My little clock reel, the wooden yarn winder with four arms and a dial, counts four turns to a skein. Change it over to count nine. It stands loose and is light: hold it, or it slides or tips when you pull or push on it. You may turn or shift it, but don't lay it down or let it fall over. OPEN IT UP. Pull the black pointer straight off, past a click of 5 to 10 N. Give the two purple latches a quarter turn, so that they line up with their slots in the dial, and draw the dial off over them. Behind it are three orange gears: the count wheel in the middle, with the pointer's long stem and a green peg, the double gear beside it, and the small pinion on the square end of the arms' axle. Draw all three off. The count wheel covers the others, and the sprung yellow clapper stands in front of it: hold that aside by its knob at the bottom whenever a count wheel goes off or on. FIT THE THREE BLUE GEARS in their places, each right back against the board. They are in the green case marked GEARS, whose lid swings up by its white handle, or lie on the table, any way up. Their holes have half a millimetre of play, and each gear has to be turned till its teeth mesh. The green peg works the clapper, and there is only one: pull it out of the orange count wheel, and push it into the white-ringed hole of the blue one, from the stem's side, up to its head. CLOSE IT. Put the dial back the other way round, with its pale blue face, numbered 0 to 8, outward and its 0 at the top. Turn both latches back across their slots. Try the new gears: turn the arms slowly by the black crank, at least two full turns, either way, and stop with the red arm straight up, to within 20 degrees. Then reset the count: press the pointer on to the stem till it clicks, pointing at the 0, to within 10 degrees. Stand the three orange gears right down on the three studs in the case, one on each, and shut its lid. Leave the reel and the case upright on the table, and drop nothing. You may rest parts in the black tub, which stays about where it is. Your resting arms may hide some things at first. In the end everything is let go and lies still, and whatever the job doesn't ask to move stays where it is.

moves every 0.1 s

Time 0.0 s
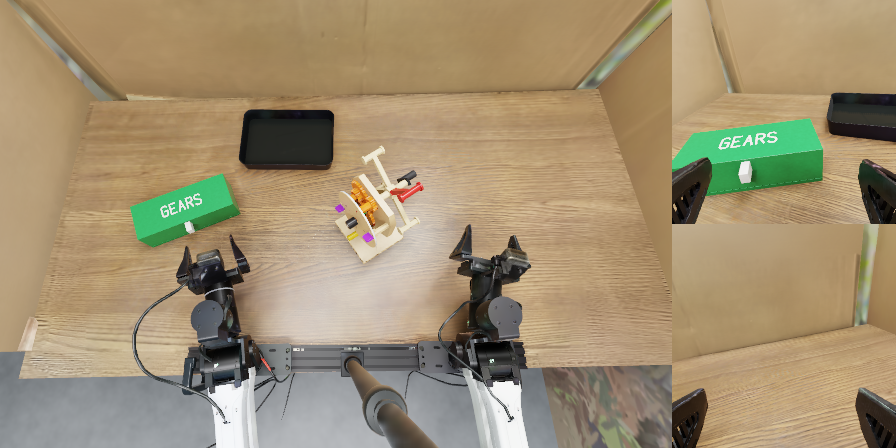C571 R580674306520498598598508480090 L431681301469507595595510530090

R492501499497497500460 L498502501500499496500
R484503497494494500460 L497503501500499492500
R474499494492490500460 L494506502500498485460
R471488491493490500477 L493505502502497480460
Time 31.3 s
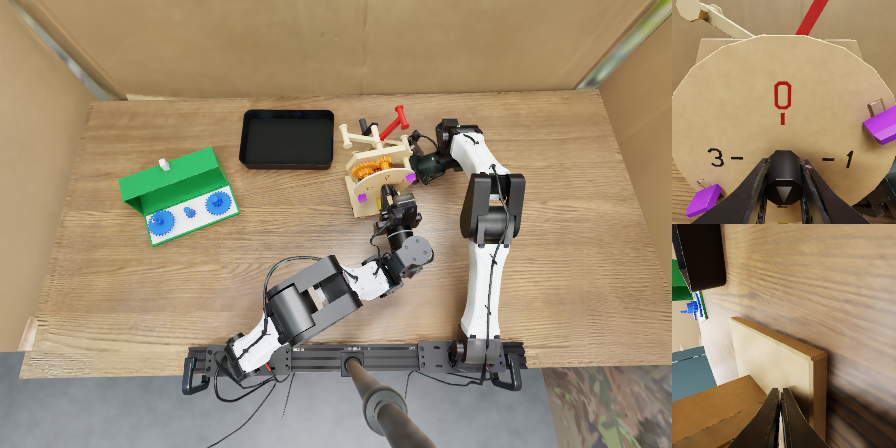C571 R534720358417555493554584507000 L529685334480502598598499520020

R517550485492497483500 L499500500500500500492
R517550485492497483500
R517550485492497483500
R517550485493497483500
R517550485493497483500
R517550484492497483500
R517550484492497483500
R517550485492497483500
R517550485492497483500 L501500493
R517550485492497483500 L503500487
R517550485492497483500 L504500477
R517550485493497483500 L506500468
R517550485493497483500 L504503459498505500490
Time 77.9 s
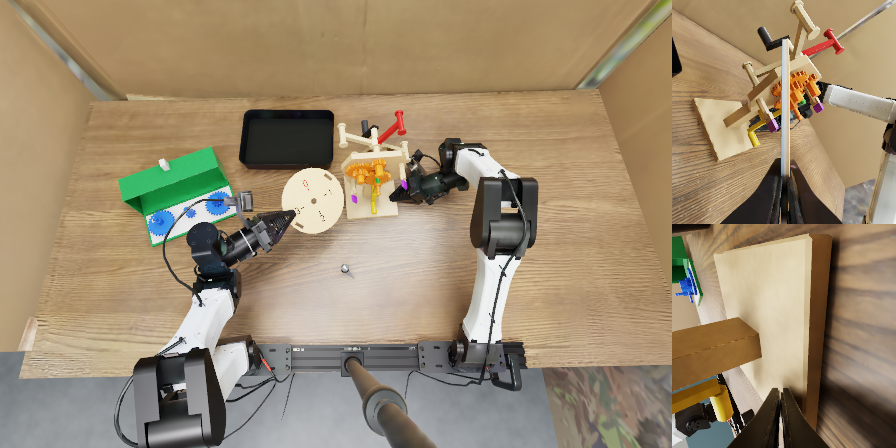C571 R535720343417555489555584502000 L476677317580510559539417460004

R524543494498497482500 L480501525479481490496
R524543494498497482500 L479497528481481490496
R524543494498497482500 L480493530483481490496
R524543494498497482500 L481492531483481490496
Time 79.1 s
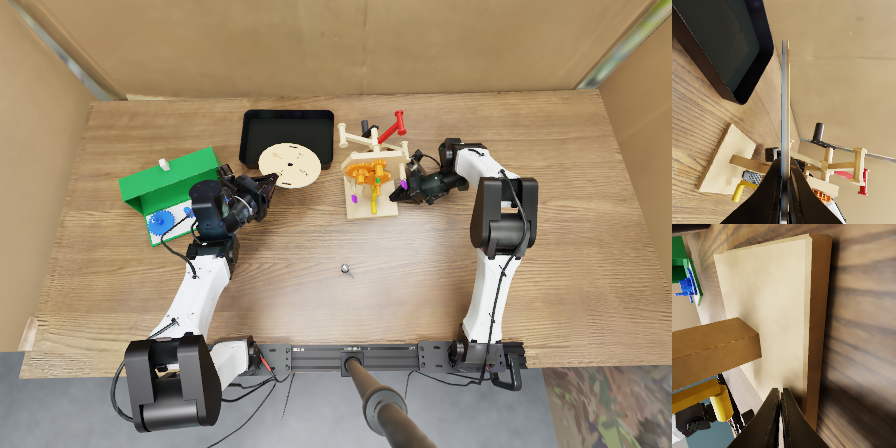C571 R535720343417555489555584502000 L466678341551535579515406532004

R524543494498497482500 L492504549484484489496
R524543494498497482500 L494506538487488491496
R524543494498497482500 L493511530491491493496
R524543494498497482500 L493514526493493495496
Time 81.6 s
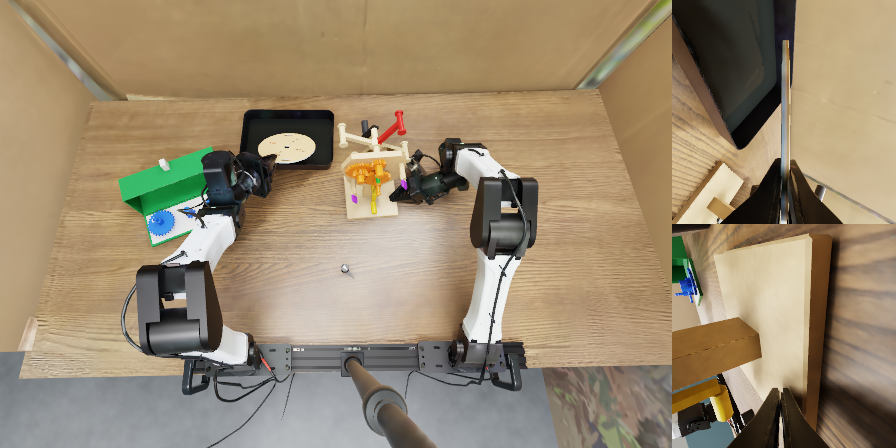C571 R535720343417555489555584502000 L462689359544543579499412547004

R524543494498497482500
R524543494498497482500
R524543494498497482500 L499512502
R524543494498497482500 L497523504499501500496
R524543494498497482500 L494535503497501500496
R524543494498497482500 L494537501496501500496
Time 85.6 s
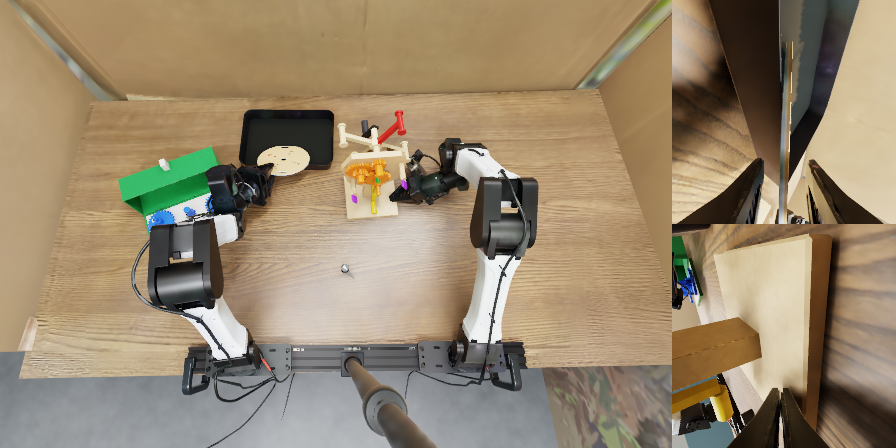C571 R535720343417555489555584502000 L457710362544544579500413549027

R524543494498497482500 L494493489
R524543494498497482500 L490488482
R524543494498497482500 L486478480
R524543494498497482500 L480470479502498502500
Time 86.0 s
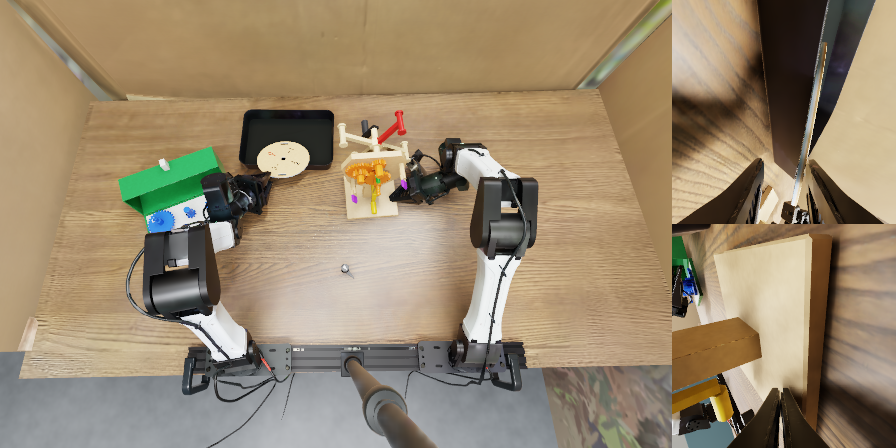C571 R535720343417555489555584502000 L454711355543547577499415552027

R524543494498497482500 L476469478500497504500
R524543494498497482500 L469470479497494506500
R524543494498497482500 L464471482495493509500
R524543494498497482500 L467474488497493509500
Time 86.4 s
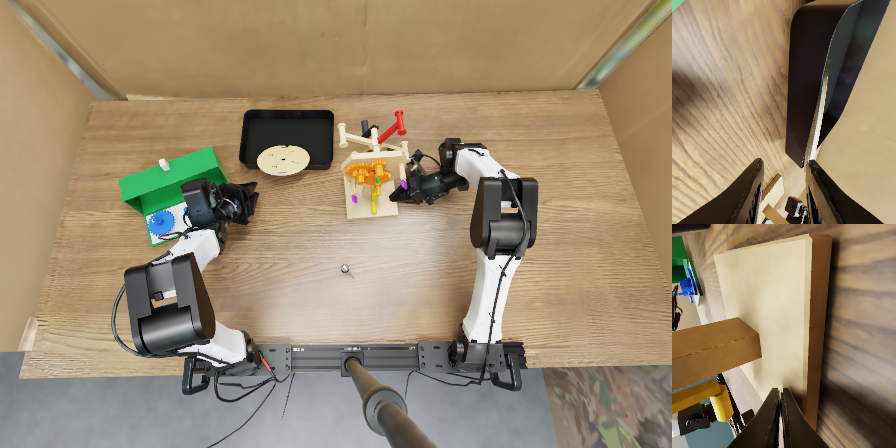C571 R535720343417555489555584502000 L446708345538557572498422562027

R524543494498497482500 L462472495498493511500
R524543494498497482500 L456469498496492513500
R524543494498497482500 L458467502498492513500
R524543494498497482500 L456465503498493515500
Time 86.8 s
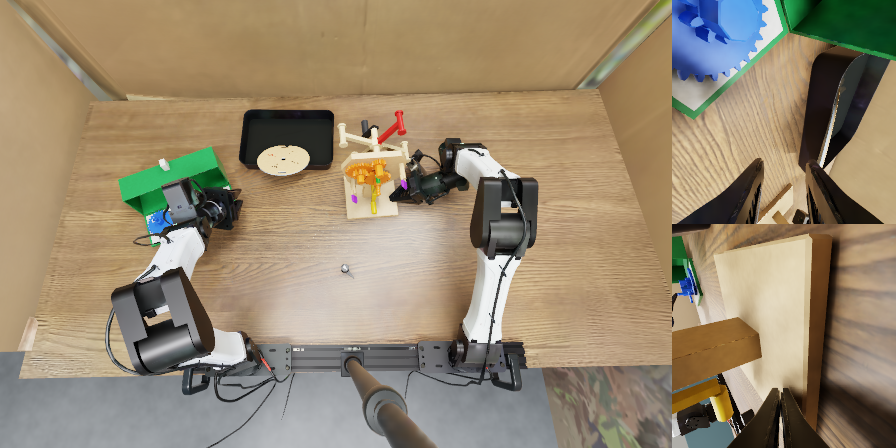C571 R535720343417555489555584502000 L436706340530569566499431572027

R524543494498497482500 L453468499495493515500
R524543494498497482500 L457470500497494514500
R524543494498497482500 L455470500496495514500
R524543494498497482500 L454472497492495514500
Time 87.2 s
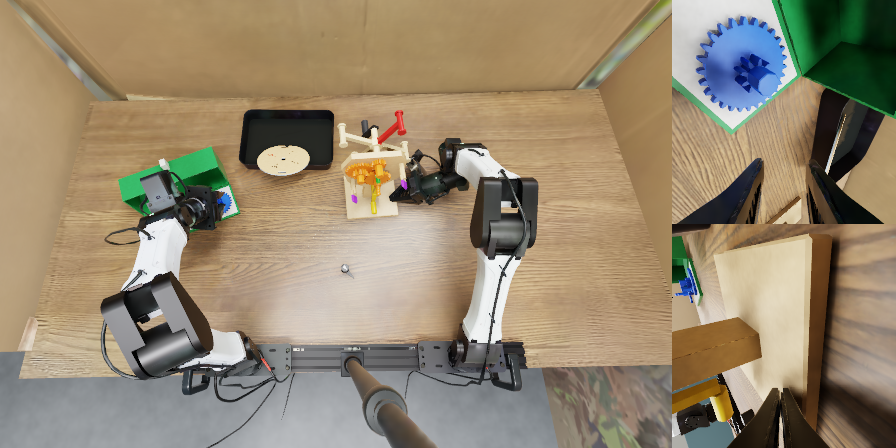C571 R535720343417555489555584502000 L426702337522579557501441581027

R524543494498497482500 L458474500494495513500
R524543494498497482500 L455480499492496513500
R524543494498497482500 L453487493487496512500
R524543494498497482500 L459488496490497511500
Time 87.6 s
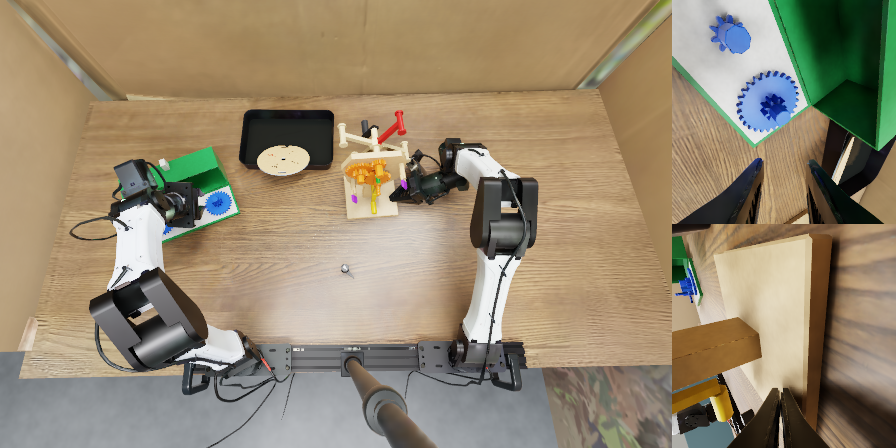C571 R535720343417555489555584502000 L415699334515587546502453588027

R524543494498497482500 L456487497489498512500
R524543494498497482500 L454487493485498511500
R524543494498497482500 L458488496489498511500
R524543494498497482500 L455489494488499511500
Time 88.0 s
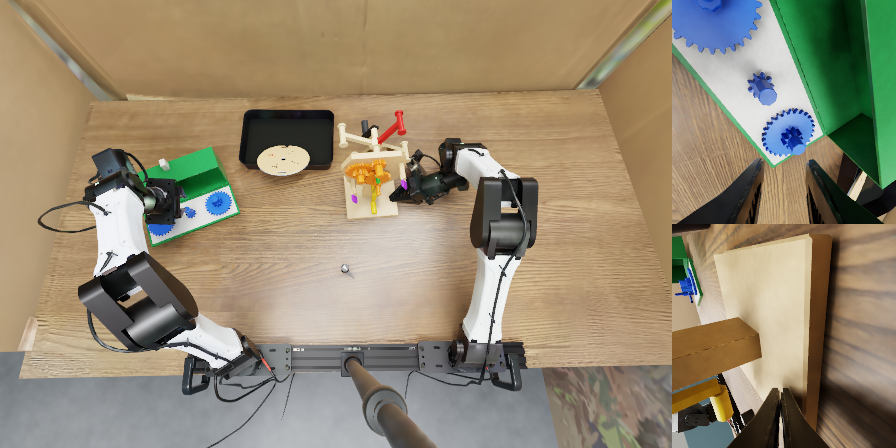C571 R535720343417555489555584502000 L405697331510594532503467595027

R524543494498497482500 L454490490484500510500
R524543494498497482500 L459491494488500509500
R524543494498497482500 L459494494488501509500
R524543494498497482500 L462494491487501508500
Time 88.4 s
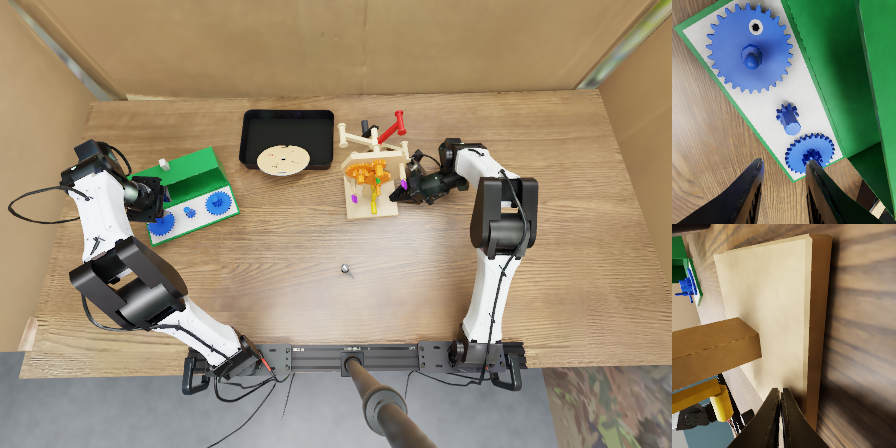C571 R535720343417555489555584502000 L395697329508598516506483598027

R524543494498497482500 L463495493488501508500
R524543494498497482500 L467499493490501507500
R524543494498497482500 L472501494491501506500
R524543494498497482500 L475501494492501506500
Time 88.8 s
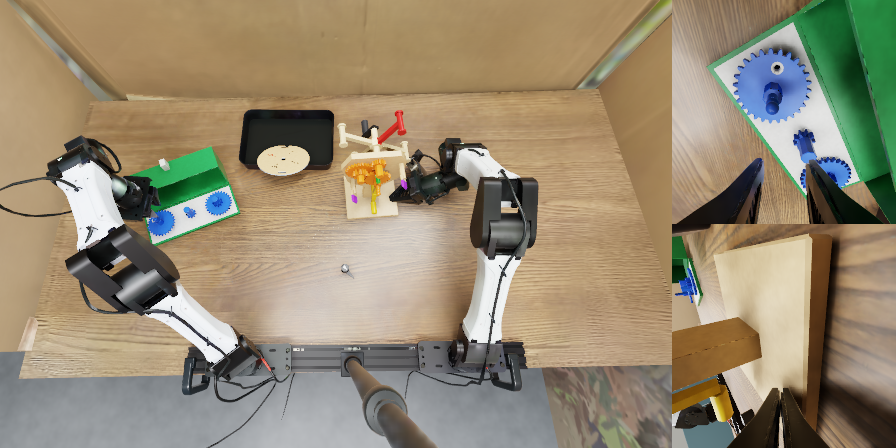C571 R535720343417555489555584502000 L388700327506600505508494600027

R524543494498497482500 L478500495493501505500
R524543494498497482500 L483499496496500505500
R524543494498497482500 L486499497498500505500
R524543494498497482500 L489500497499499505500
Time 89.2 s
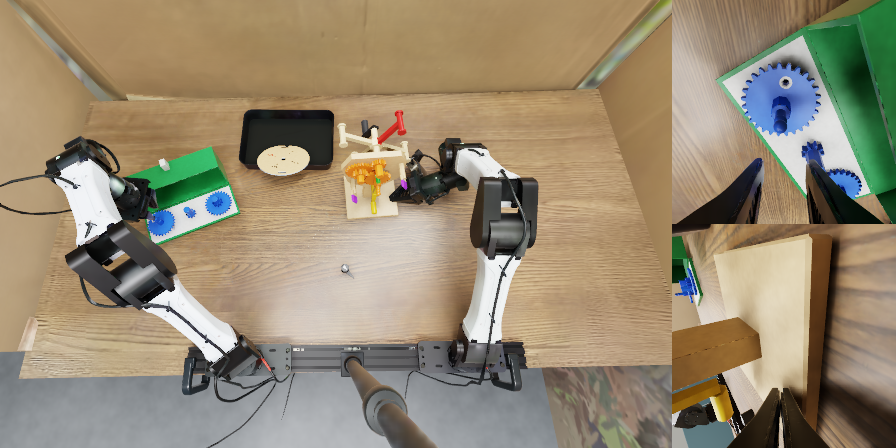C571 R535720343417555489555584502000 L386701327506600501509498600027

R524543494498497482500 L490503497498499504500
R524543494498497482500 L491506495498499504500
R524543494498497482500 L493506493497499503500
R524543494498497482500 L494504492497499502500
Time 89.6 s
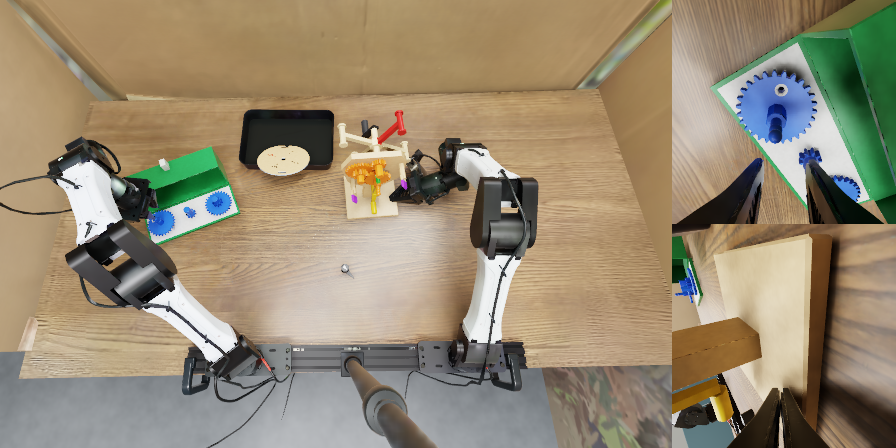C571 R535720343417555489555584502000 L385703328504600502510497599027

R524543494498497482500 L493501493497498503500
R524543494498497482500 L493500493497498503500
R524543494498497482500 L493500493497498503500
R524543494498497482500 L494500494497498503500
R524543494498497482500 L495500494498498502500
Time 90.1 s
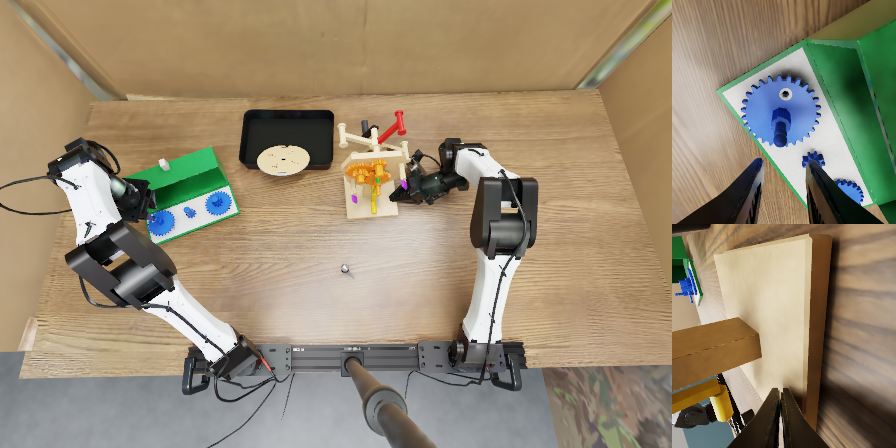C571 R535720343417555489555584502000 L384703327503600501510499600027

R524543494498497482500 L497500496
R524543494498497482500 L498500497
R524543494498497482500
R524543494498497482500
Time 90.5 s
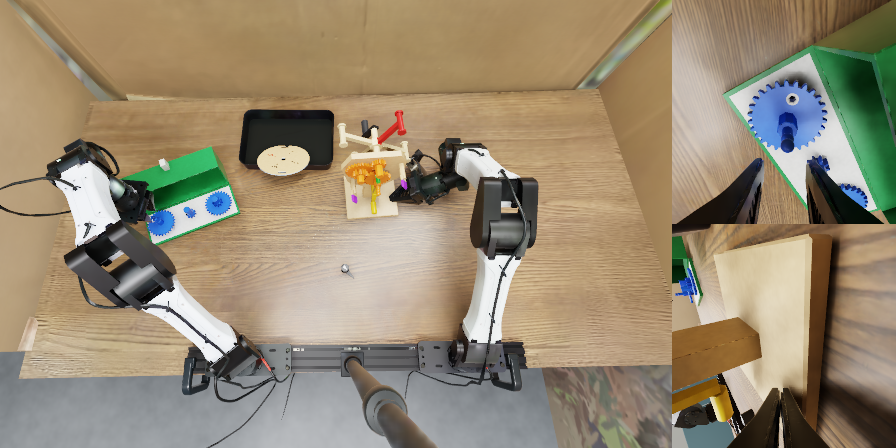C571 R535720343417555489555584502000 L383703326502600500509500600027

R524543494498497482500
R525543494498497482500
R524543494498497482500 L499504502500506500500
R524543494498497482500 L498509502500512501500
R524543494498497482500 L498509502500512501500
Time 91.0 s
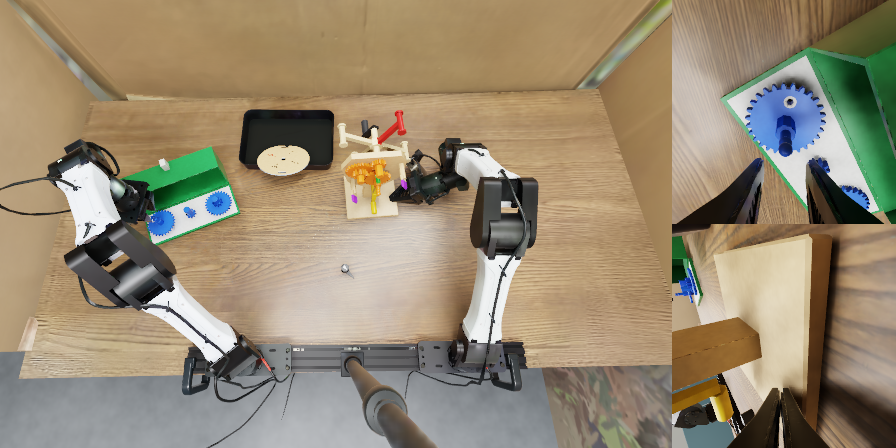C571 R535720343417555489555584502000 L383704326501600500512500599027

R524543494498497482500 L499511501499510500500
R524543494498497482500 L499510502500507500500
R524543494498497482500 L500512502500506500500
R524543494498497482500 L500512501499505499500
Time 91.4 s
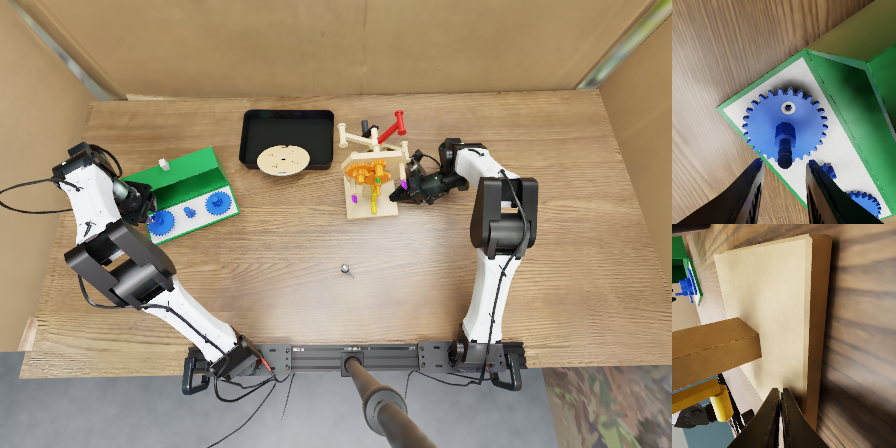C571 R535720343417555489555584502000 L382707326501600500518500598027

R524543494498497482500 L500511501499504499500
R524543494498497482500 L500512501
R524543494498497482500 L500510501
R524543494498497482500 L500508500
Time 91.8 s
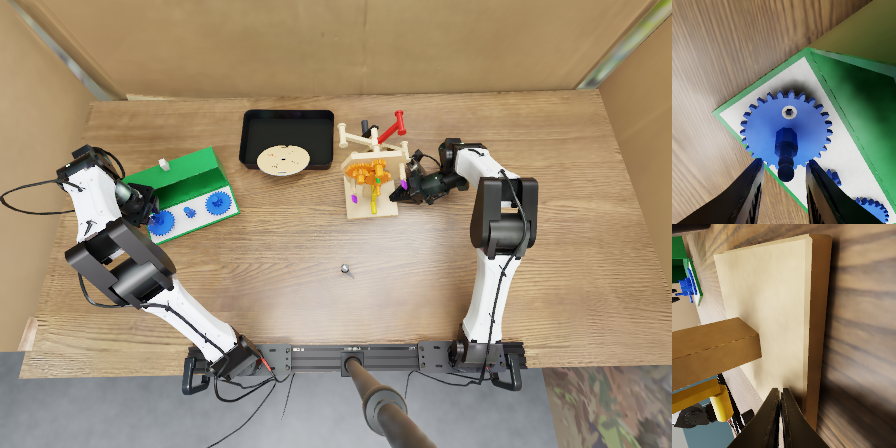C571 R535720343417555489555584502000 L383709326501600500519500598027

R524543494498497482500 L500505501
R524543494498497482500 L500504501
R524543494498497482500 L499504501
R524543494498497482500 L499504502
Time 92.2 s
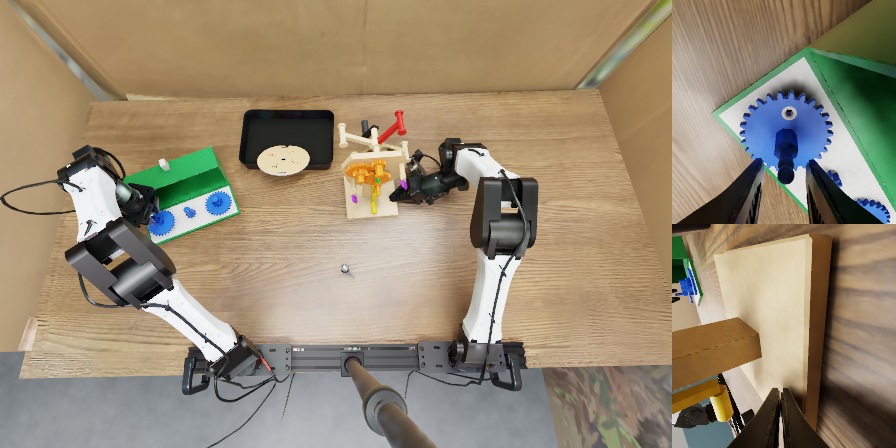C571 R535720343417555489555584502000 L383709326501600500519500598027

R524543494498497482500 L500503501
R524543494498497482500 L500502501
R524543494498497482500
R524543494498497482500 L500500501500500500495
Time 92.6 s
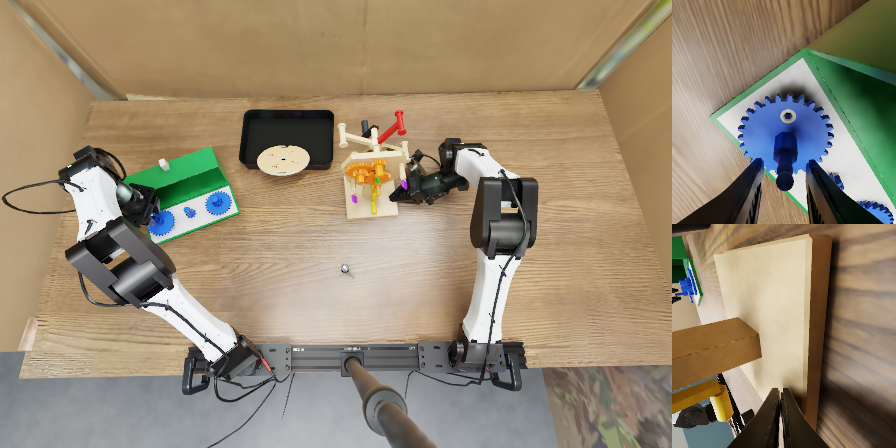C571 R535720343417555489555584502000 L382710326502600499521500598026

R524543494498497482500 L500500501500500500495
R524543494498497482500 L500499501500500500492
R524543494498497482500 L500499501500500500492
R524543494498497482500 L500499501500500501492
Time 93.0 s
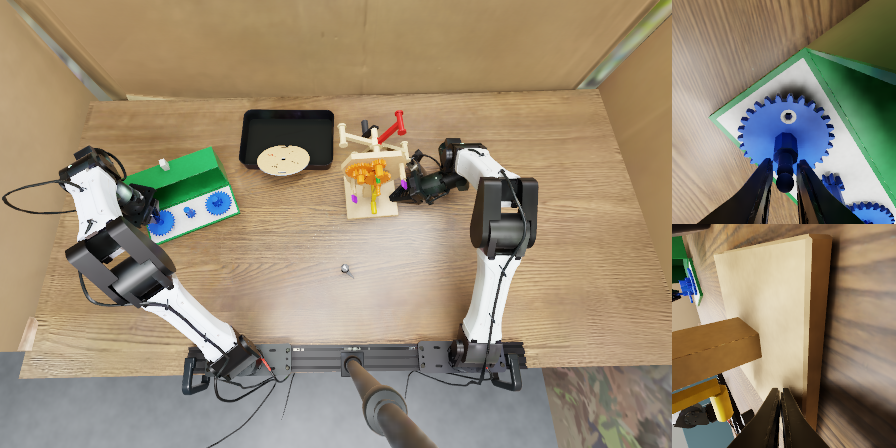C571 R535720343417555489555584502000 L382710326502600499521500598015

R524543494498497482500 L500499501500500501493
R524543494498497482500 L500498501500500500494
R524543494498497482500 L500499501500500500495
R524543494498497482500 L500499501501500500495
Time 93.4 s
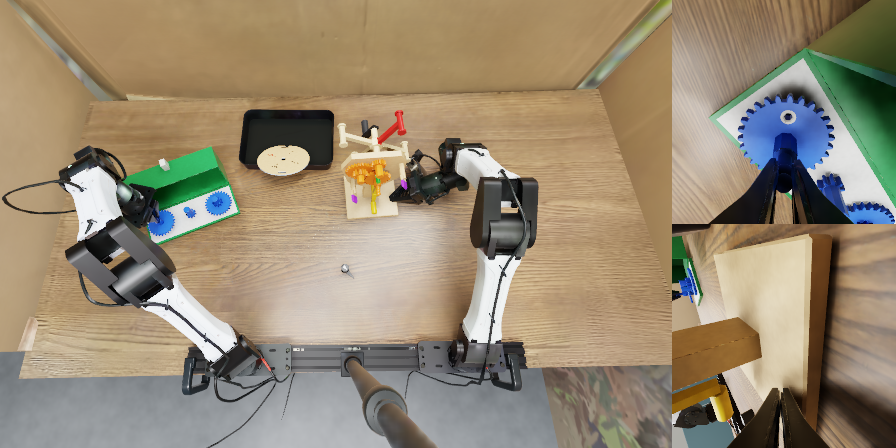C571 R535720343417555489555584502000 L382710326502600499521501598010

R524543494498497482500 L499498501501500501495
R524543494498497482500 L500499501500500500506
R524543494498497482500
R524543494498497482500
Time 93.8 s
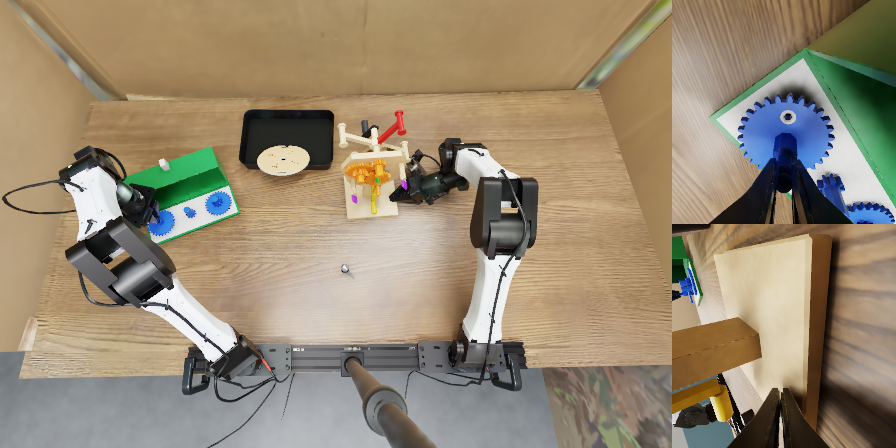C571 R535720343417555489555584502000 L382710326502600499521501598010

R524543494498497482500
R524543494498497482500
R524543494498497482500
R524543494498497482500
R524543494498497482500
R524543494498497482500 L499499501
R524543494498497482500
R524543494498497482500 L500499500501483501500
R524543494498497482500 L500499501501467501500
R524543494498497482500 L500499500501449500500
R524543494498497482500 L500499499501437500500
